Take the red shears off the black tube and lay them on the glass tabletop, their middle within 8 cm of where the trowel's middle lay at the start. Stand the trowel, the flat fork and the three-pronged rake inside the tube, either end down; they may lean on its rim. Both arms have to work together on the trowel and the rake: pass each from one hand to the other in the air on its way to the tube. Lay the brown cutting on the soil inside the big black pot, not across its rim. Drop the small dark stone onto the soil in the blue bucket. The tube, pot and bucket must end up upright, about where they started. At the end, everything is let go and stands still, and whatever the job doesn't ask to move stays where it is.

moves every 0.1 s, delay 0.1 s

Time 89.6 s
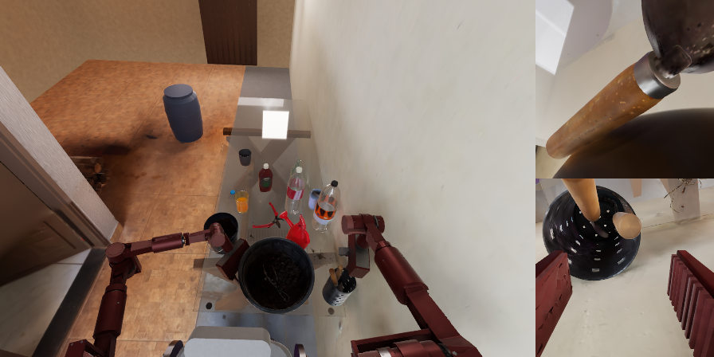C547 R586720347503600509520491598045e569608258 L489790358543584468559500580089e372719350

L491501489
L491500489
L491500489
L494500494
L495500494
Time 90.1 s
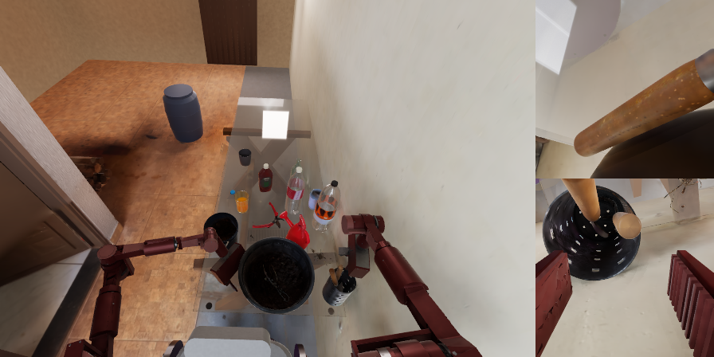C547 R586720347503600509520491598045e569608258 L484789353543584468559500580089e365719348

L492500491
L491500490
L491501490
L492501491
L493500492
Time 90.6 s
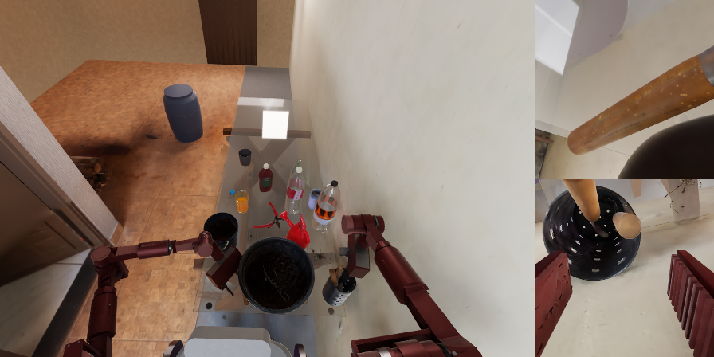C547 R586720347503600509520491598045e569608258 L480789349543584468559500580089e361720346

L494500493
L494500494
L495500494
L495500494
L496500495
